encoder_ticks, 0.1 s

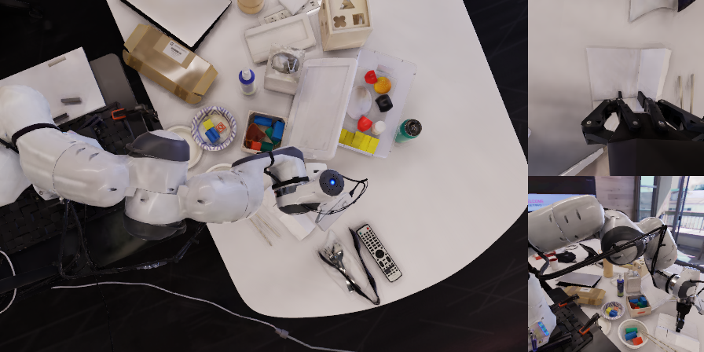R joints -42 71 13 -75 -32 135 -123, 556 -365 17, -16 -8 -98, -93 -33 18, 40. Camera 436 -316 1342, 3 6 -100, 92 -40 0
1575,2857,2194,1196,1686,3588,654,40

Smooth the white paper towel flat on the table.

1563,2853,2196,1163,1683,3609,648,62
